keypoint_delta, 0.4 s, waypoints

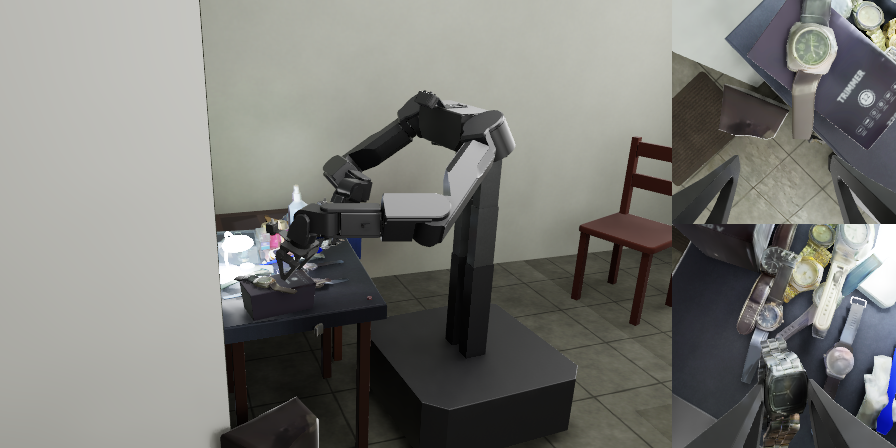R -18 702 1781, -37 88 -29, -68 -4 73, 33. L -119 669 1469, -29 94 16, 45 -1 89, 71. Camera 832, 0 34 94, 100 0 0

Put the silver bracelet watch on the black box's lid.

R443482416502496496505496479 L561488447501499503495497497
